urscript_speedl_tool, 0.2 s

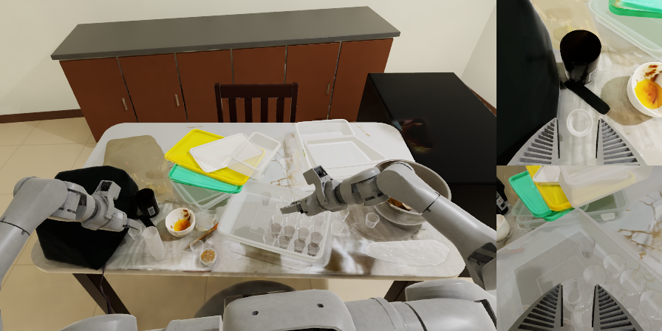R 115 820 670, -51 75 42, 77 19 61, 41. L -418 837 619, 7 90 44, 99 0 -16, 54. Camera 914, -2 68 73, 100 3 0

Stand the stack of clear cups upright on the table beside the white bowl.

speedl(in_tool([0.094, -0.091, 0.098, 0.17, -0.07, -0.35]), a=5) # right
rq_move(169) # right
speedl(in_tool([0.000, 0.000, 0.000, 0.00, 0.00, 0.00]), a=5) # left
rq_move(142) # left
